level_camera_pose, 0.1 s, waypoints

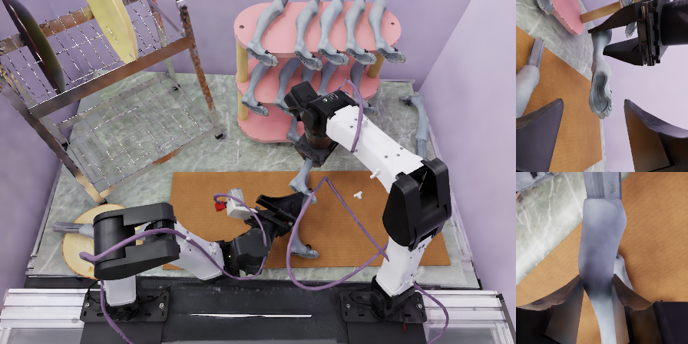R 159 796 522, 22 91 34, 75 6 -66, 29. L 99 793 398, 35 5 94, 33 -94 -8, 67. Camera 944, 2 86 52, 100 -3 0
R540699380522591534575506434029 L525698350535505594533406492067

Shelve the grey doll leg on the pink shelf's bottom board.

R541702382528590533574501433000 L525700350536505593531405493068
